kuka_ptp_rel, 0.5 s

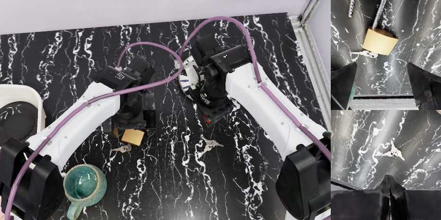R joints 20 114 99 -68 -7 -8, 342 -161 124, 6 16 -99, 48 -87 -11, 0. L joints -36 132 114 -67 -4 -35, 355 44 67, 12 0 -99, -1 -100 0, 87. Camera 55 -33 847, 41 -2 -91, -9 -100 -1

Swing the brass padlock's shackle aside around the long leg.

L: PTP_REL {A1 1.12, A2 2.64, A3 4.31, A4 -6.22, A5 0.50, A6 -17.89}
L: GRIP(87.2)
